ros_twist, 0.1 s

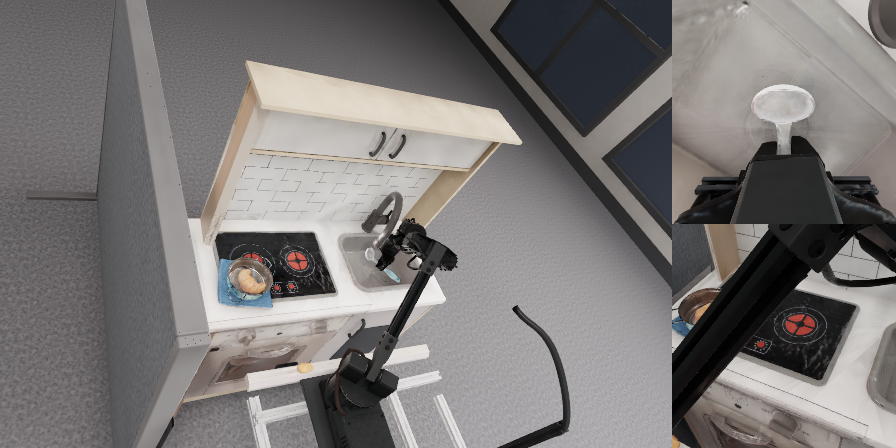R 339 -261 -18, 2 -1 -100, 65 -76 2, 10. Camera -220 491 847, 54 -50 -67, -29 -86 42

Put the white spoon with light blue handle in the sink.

twist: {linear: {x: -0.003, y: 0.000, z: -0.041}, angular: {x: 0.00, y: 0.00, z: 0.00}}
gripper: {position: 0.000}
